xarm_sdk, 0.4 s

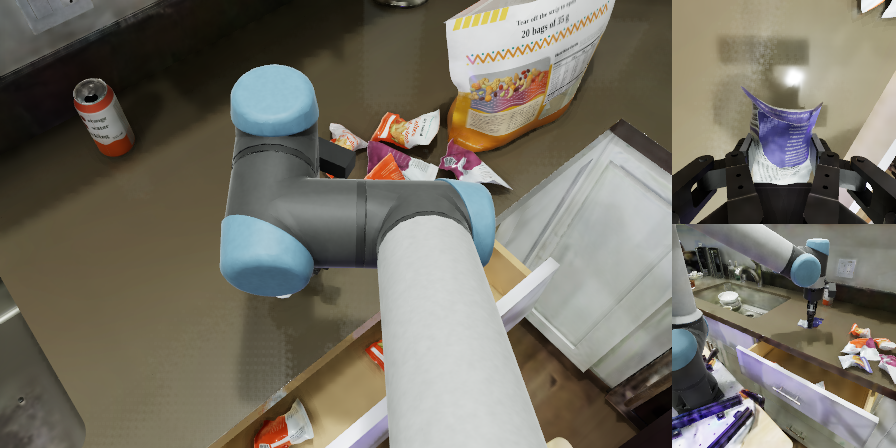R 477 -120 82, 0 0 -100, -84 -55 0, 46. Camera 137 1 746, 46 -24 -85, -48 -88 -1
arm.set_servo_cartesian([476.8, -119.6, 82.4, -180.0, 0.1, -56.6])
arm.set_gripper_position(461)

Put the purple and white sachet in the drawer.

arm.set_servo_cartesian([340.5, -144.6, 34.9, -180.1, 0.3, -74.2])
arm.set_gripper_position(57)
